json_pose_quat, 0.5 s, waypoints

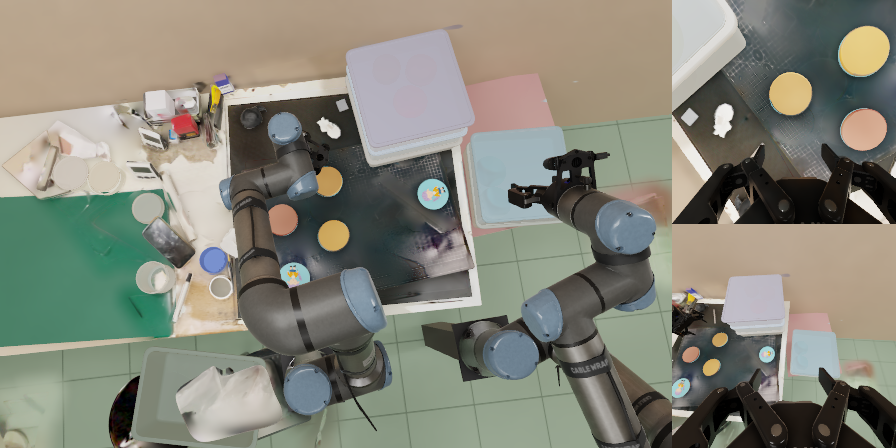R 369 -309 428, 47 1 -88, 2 -100 -1, 88. L 604 192 87, 3 -3 -100, -85 52 -4, 88. Camera 177 140 1418, 17 -2 -98, -16 -99 -1
{"right": {"position": [0.369, -0.309, 0.428], "rotation": [0.005, -0.970, -0.007, -0.244], "gripper": 0.088}, "left": {"position": [0.604, 0.192, 0.087], "rotation": [0.007, -0.490, 0.872, -0.018], "gripper": 0.088}}

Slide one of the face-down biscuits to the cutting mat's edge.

{"left": {"position": [0.608, 0.166, 0.043], "rotation": [-0.002, -0.405, 0.914, 0.000]}}
